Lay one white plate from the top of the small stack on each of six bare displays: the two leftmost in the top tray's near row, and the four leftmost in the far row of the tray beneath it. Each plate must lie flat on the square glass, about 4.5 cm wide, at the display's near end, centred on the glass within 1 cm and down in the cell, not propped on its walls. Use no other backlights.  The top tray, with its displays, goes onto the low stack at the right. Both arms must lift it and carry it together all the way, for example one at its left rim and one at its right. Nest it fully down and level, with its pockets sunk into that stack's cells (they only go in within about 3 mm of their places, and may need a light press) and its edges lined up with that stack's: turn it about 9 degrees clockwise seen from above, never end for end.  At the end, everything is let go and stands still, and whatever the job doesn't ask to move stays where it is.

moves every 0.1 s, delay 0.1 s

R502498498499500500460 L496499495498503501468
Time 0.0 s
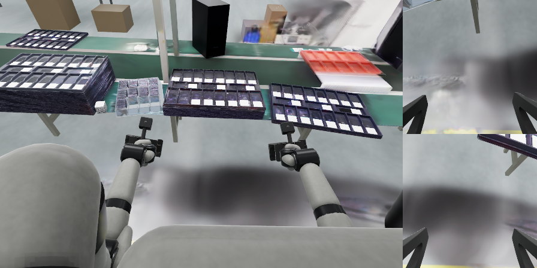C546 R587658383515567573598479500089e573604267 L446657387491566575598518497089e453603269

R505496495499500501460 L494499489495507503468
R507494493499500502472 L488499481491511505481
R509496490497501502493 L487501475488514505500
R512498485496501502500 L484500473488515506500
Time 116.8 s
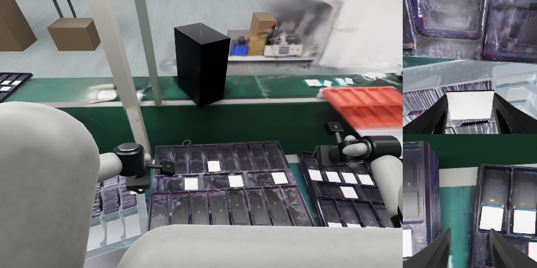C547 R606642360499585552600501501041e595593256 L452652335491600500516502401046e416561273

L524499514
L536498518499502500500
L528497513
L524496514
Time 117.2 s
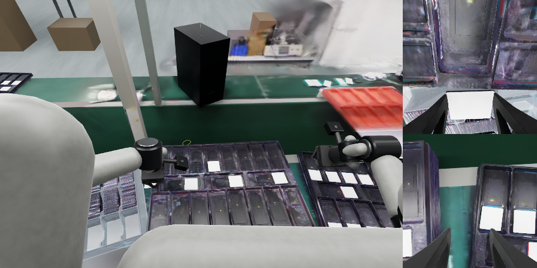C547 R606642360499585552600501501041e595593256 L463652341491600500514501401046e422565279

L524498514500501501500
L535498517
L527497512
L525497513500501499500
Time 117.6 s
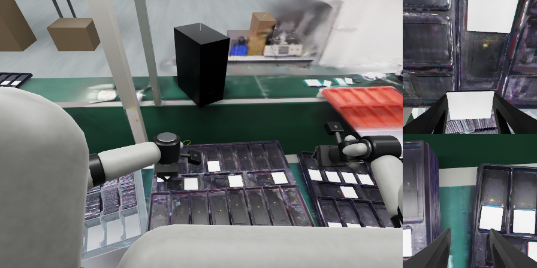C547 R606642360499585552600501501041e595593256 L473651347491600500512501401046e429568286

L524499514499501501500
L533498517
L528496512500502499500
L526496513
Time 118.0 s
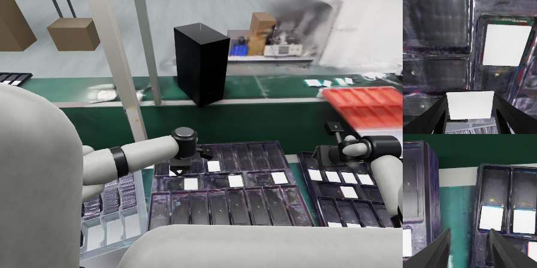C547 R606642360499585552600501501041e595593256 L483651352491600500511501401046e438570292

L524499513499502501500
L529498515
L529496512500503499500
L522499509
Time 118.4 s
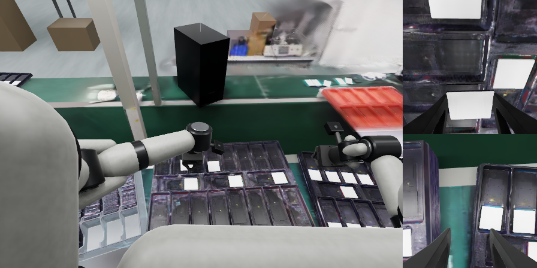C547 R606642360499585552600501501041e595593256 L492651358490600500510501400046e447571296

L514503507
L512503506
L513501506
L510501504
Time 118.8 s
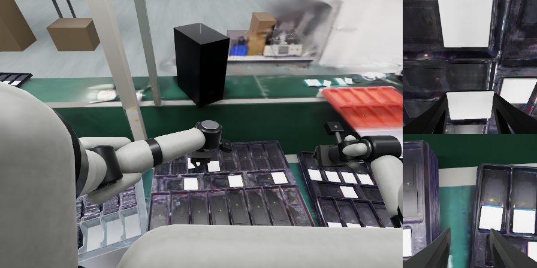C547 R606642360499585552600501501041e595593256 L498653360490600500509501400046e453572299

L506501503
L503503501
L502506500
L500508499
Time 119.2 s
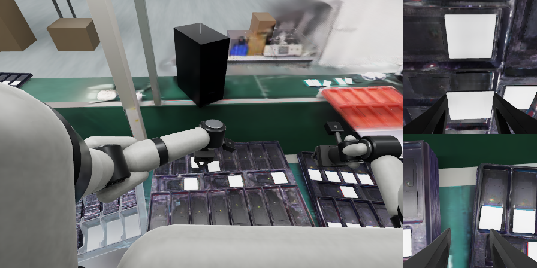C547 R606642360499585552600501501041e595593256 L500654362490600500509501400046e456573299

L500507500
L500503501
hold
hold
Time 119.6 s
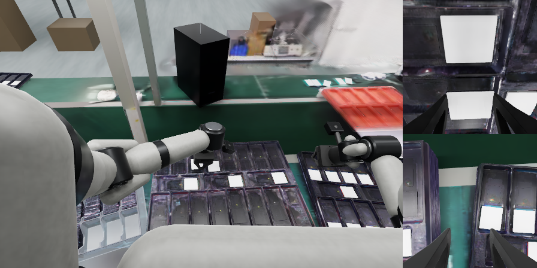C547 R606642360499585552600501501041e595593256 L500656361490600499509500400046e457574299

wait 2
L499503500500501500500
L499506499
L499506498
L500506498
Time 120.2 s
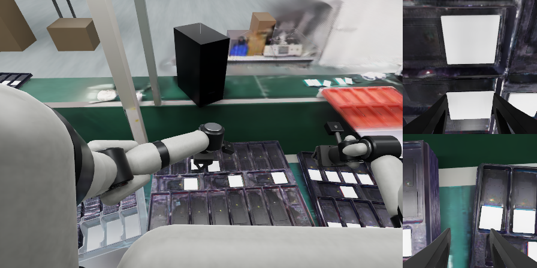C547 R606642360499585552600501501041e595593256 L500657361490600500508501400046e457574299

L501506500
L500507500
L501507499
L501506499
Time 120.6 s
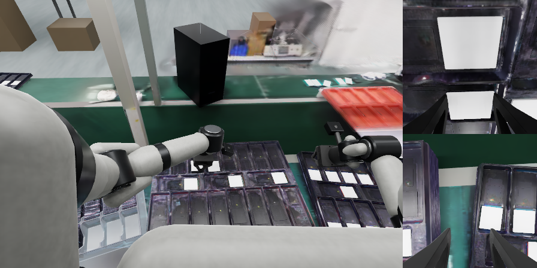C547 R606642360499585552600501501041e595593256 L500660362490600500508501400046e458575299

L501503499
hold
hold
hold
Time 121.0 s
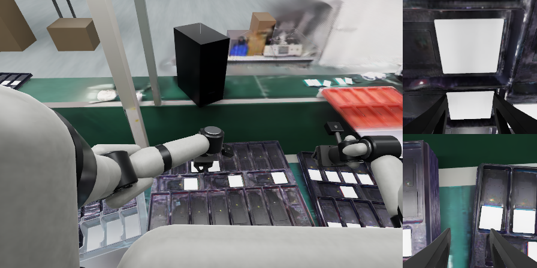C547 R606642360499585552600501501041e595593256 L500661361490600500508500400046e458576298

L500500499500500500514
L500500499500500500506
hold
hold
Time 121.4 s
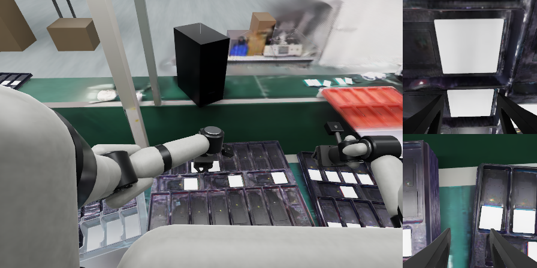C547 R606642360499585552600501501041e595593256 L500661361490600500508500400054e458576298

hold
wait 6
L500489500
L500478500
L485469493
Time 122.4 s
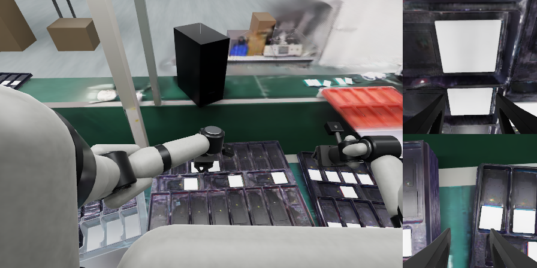C547 R606642360499585552600501501041e595593256 L500659361491600500508501400053e456575298

L470467487500499500500
L457482482499497502500
L455496481499496502500
L461503478498498501500
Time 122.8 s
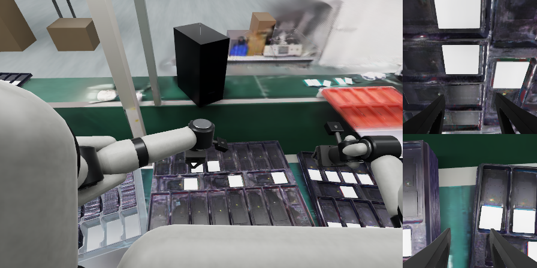C547 R606642360499585552600501501041e595593256 L491648357491600501509502400053e444570296

L475503484
L474502486499498501500
L473500484
L466501481500498500500
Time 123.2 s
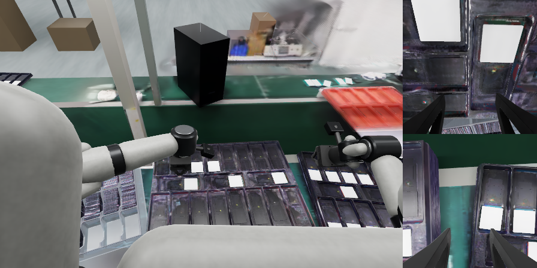C547 R606642360499585552600501501041e595593256 L481649350491600500510501401053e435568290

L471501487
L473501486
L475500485499499499500
L465501482
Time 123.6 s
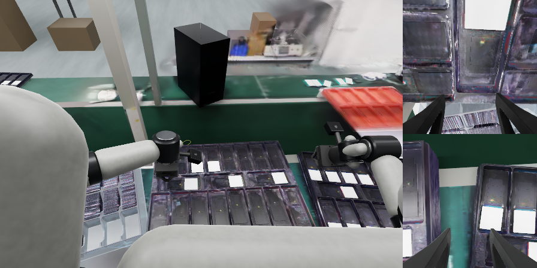C547 R606642360499585552600501501041e595593256 L469649344492600500512501401053e425565283

L471502486
L475501485499498501500
L475499485
L466500482500498500500
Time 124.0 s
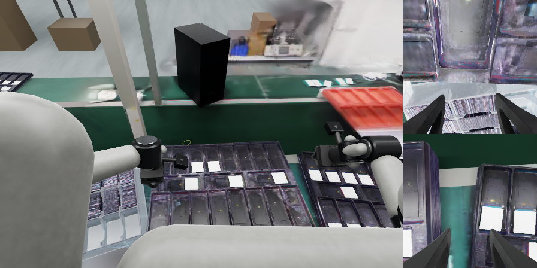C547 R606642360499585552600501501041e595593256 L460649339491600500514501401053e419562277

L472501485
L474502484
L475500484500499499500
L464500481
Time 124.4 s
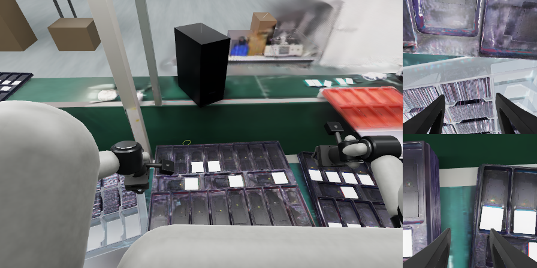C547 R606642360499585552600501501041e595593256 L449650333491600500515501401053e414558271

L473500485
L476500485499498500500
L476499485
L464500481499498501500
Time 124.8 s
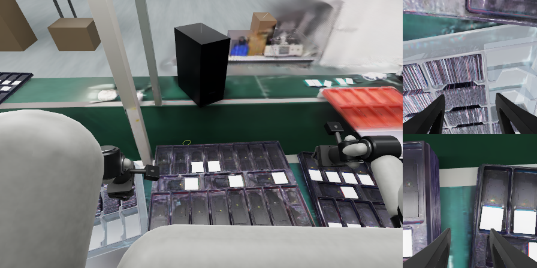C547 R606642360499585552600501501041e595593256 L439650327492600500517501402053e409551265

L472501485
L475500486
L473499486500498500500
L463499481500497501500
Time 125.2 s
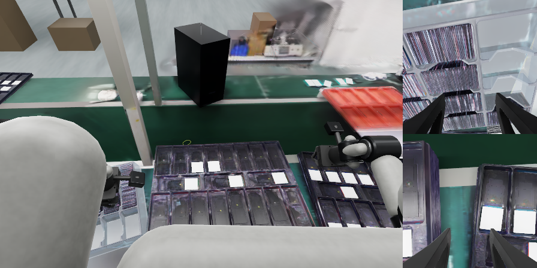C547 R606642360499585552600501501041e595593256 L429650321492600499519501402053e407544262

L473499487
L473499486
L472500485500499500500
L463500480499497501500
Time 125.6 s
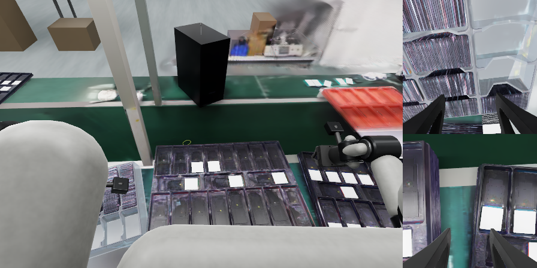C547 R606642360499585552600501501041e595593256 L418650316492600500520501402053e406537259

L473499485
L477500484
L474501483500499499500
L465501478499497500500
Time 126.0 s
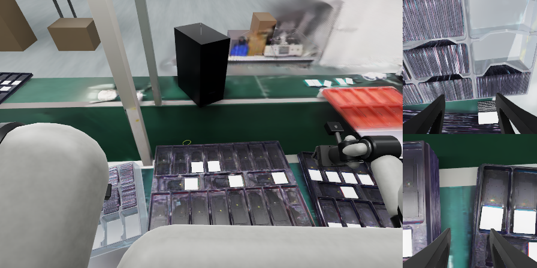C547 R606642360499585552600501501041e595593256 L408650311492600500522502402053e406531258

L472499484499498501500
L477499485499499500500
L474500483499498500500
L466501478499497501500
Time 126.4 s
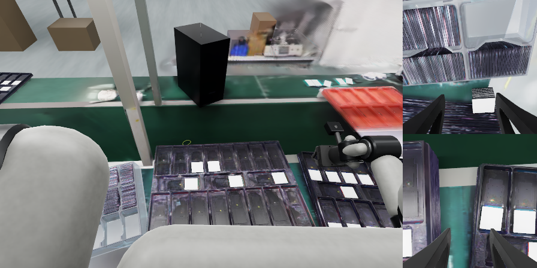C547 R606642360499585552600501501041e595593256 L397650305492600499524501403053e406527257

L475500484
L478503485
L475507484499498499500
L470509481
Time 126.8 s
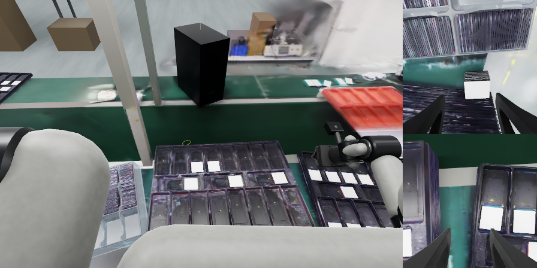C547 R606642360499585552600501501041e595593256 L386651299491600499525501403053e406526256

L480506487
L492511497
L496515501
L498517499
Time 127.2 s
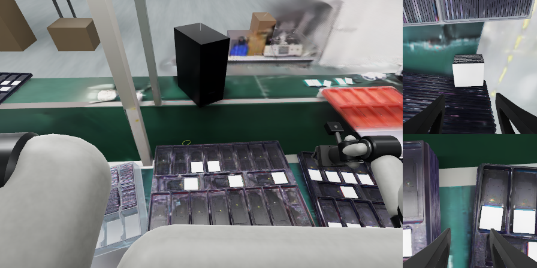C547 R606642360499585552600501501041e595593256 L378655294491600497528500404053e406529256

L498514498
L497510500
L498507501
L499507501
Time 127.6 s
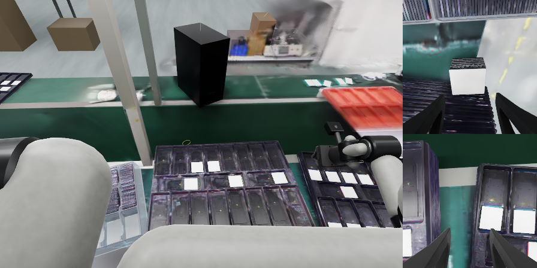C547 R606642360499585552600501501041e595593256 L377660293491600497528500404053e405535257

L500507502
L501508502
L501506501
L501504502
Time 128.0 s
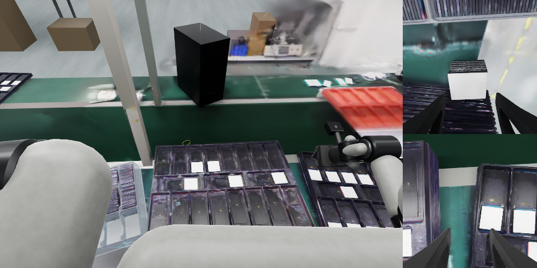C547 R606642360499585552600501501041e595593256 L377663293491600497528500404053e405537257

L499501502
L499499502
hold
hold
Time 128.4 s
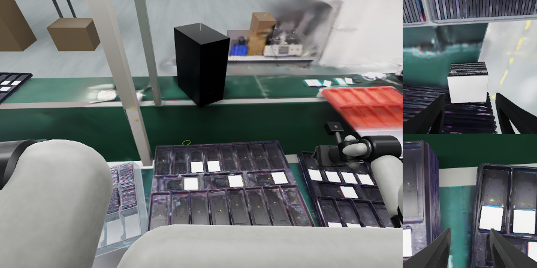C547 R606642360499585552600501501041e595593256 L377663293491600497528500404053e405538257

hold
L500504502501499500506
L501508502501499500506
L502509501
L503509499
L500507500
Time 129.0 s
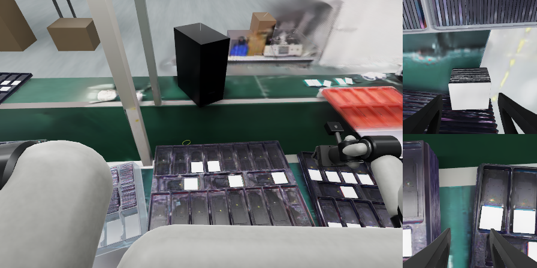C547 R606642360499585552600501501041e595593256 L378666294492600498528501404058e405540257

L499508500
L499507500
L500507499
L500504499
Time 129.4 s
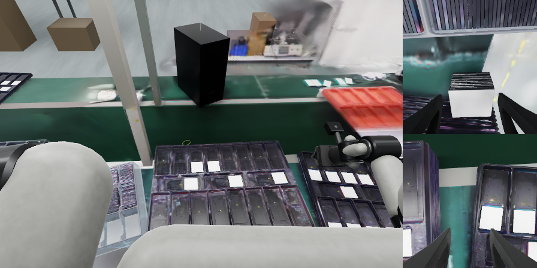C547 R606642360499585552600501501041e595593256 L377668294492600499528501404058e405543257

hold
hold
hold
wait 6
L500500500500500500485
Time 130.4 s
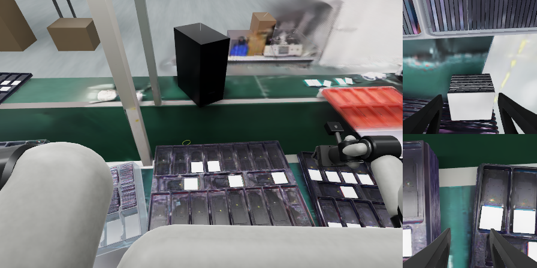C547 R606642360499585552600501501041e595593256 L377669294492600498528501404058e405544257

L500500500500500500485
L500500500500500500492
hold
hold
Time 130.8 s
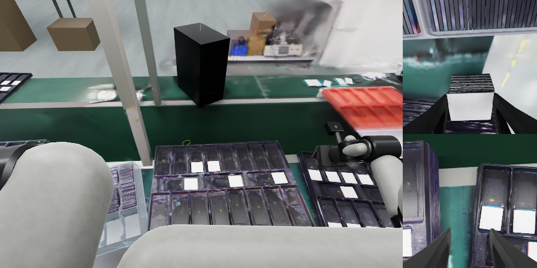C547 R606642360499585552600501501041e595593256 L377669294492600499528501404047e405542257

hold
L500500500500500500507
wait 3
L501489500
L501479500
L506463505
L509452511501501501500
L519463518
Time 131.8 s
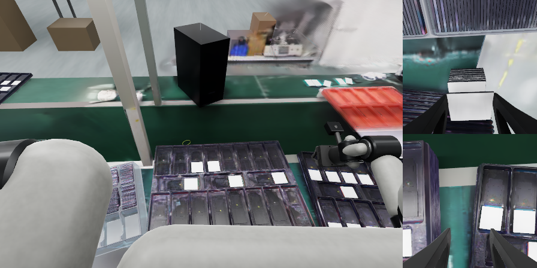C547 R606642360499585552600501501041e595593256 L380661294492600498528500404047e405536257

L523480520500501501500
L532492519499502499500
L524497511
L521497513
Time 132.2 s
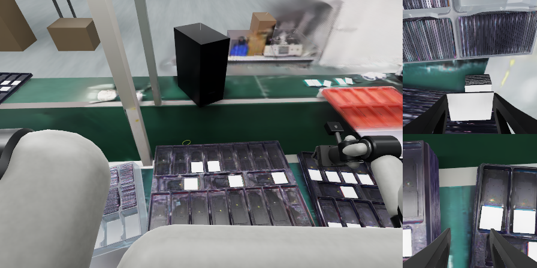C547 R606642360499585552600501501041e595593256 L390653302492600498526501403047e406529257

L524498515500501501500
L535498522
L526499514
L522498515500502499500
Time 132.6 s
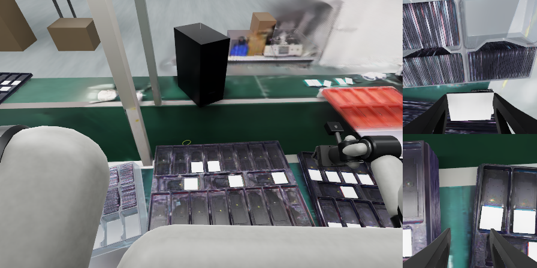C547 R606642360499585552600501501041e595593256 L399653307491600498524501403047e406531257

L524497518
L534496525501503499500
L527498517501503498500
L522498515
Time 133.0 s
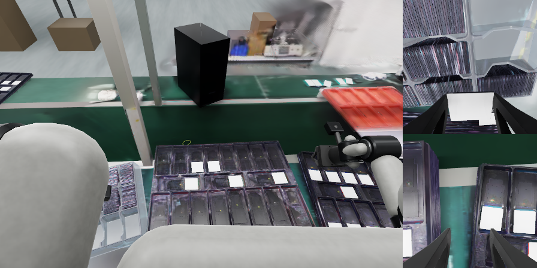C547 R606642360499585552600501501041e595593256 L411653314492600499521500402047e406536259

L524497517500501500500
L535496524
L527497517
L523498516501502499500
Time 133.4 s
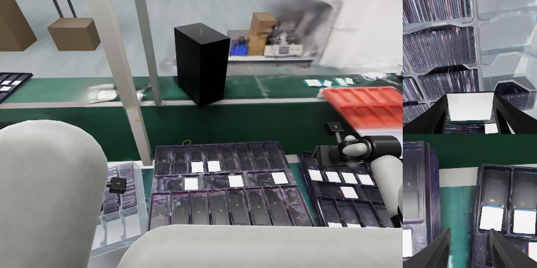C547 R606642360499585552600501501041e595593256 L419653319491600498521500402047e406541260

L525497518
L534497523501503500500
L527497516
L525497515
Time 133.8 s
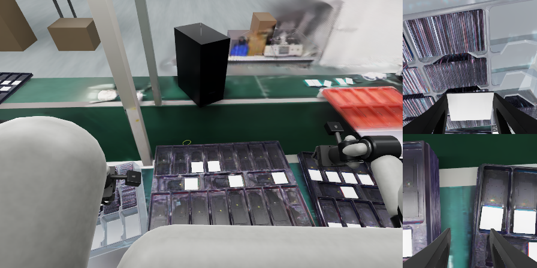C547 R606642360499585552600501501041e595593256 L428652326490600500518501402047e408548263

L527499514499501499500
L536499521500503499500
L525498514
L524498514
